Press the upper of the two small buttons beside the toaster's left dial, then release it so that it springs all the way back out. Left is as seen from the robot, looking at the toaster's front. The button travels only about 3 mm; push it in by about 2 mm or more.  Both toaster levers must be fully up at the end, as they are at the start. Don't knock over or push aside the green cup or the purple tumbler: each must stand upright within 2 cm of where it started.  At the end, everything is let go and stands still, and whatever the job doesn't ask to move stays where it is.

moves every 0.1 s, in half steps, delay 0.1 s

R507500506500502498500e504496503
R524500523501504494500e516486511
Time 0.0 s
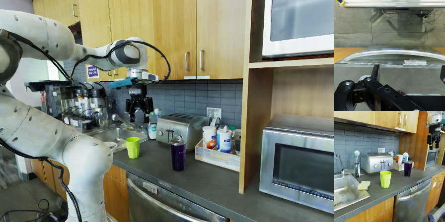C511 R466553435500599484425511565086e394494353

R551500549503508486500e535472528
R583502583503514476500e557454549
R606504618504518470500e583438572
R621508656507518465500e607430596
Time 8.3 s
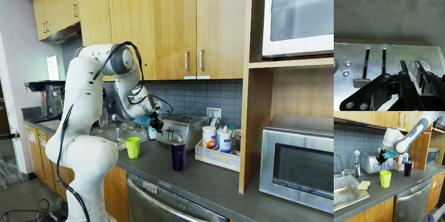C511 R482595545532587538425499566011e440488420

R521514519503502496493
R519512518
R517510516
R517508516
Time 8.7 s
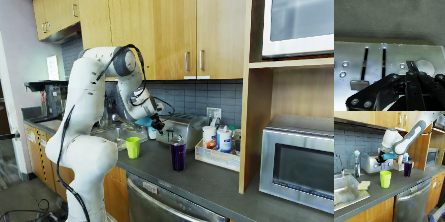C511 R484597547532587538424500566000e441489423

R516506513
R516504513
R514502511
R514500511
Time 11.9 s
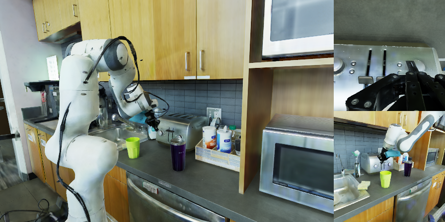C511 R478590540534586539425500566000e436485414

R503504505
R503502505
R501502504
R501502506
R501502506
R501502506
R501502506
R501502504
R501502504
R501502504
R501502506
R501500506
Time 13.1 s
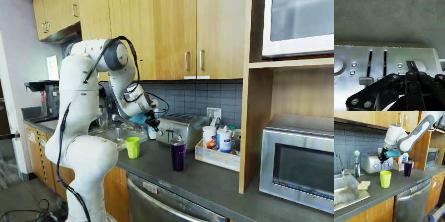C511 R478590540534586538425500567000e436485414

R501500504
R502498502500498500540
R500496500500498500540
R500496500500498500540
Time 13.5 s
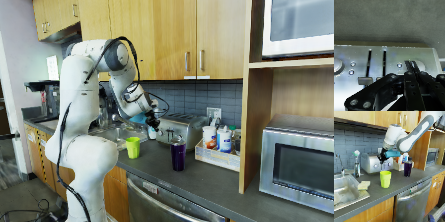C511 R478590541534586538425500567008e437485414

R500498498500500500540
R498498498500500500540
R498498498500500500540
R498500498500500500540
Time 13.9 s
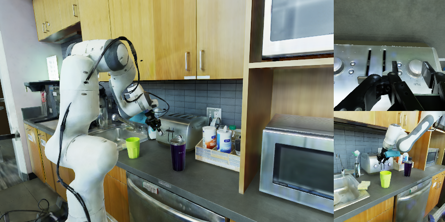C511 R478590541534586539425500567043e437485414

R498498498500500500538
R498498498500500500529
R498500498500500500520
R498500498500500500511
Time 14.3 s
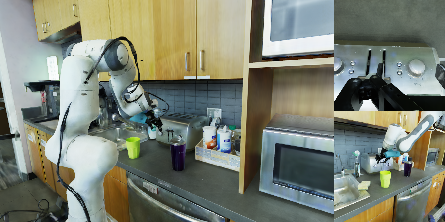C511 R478590541534586539425500567084e437485414

hold
hold
hold
hold
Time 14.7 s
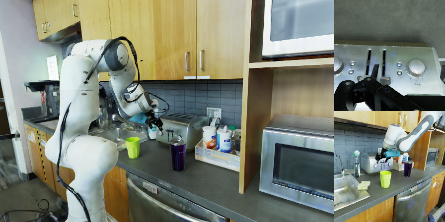C511 R478590541534586539425500566086e437485414

hold
hold
hold
hold
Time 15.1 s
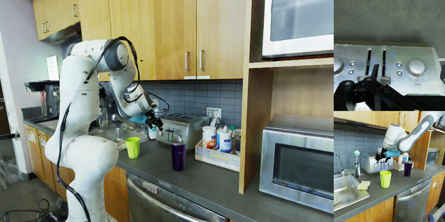C511 R478590541534586539425500566086e437485414

hold
hold
hold
hold
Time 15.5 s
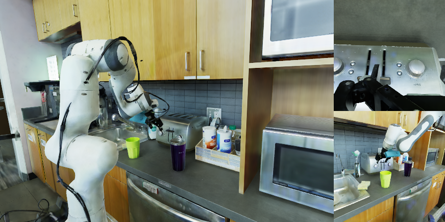C511 R478590541534586538425500566086e437485414

hold
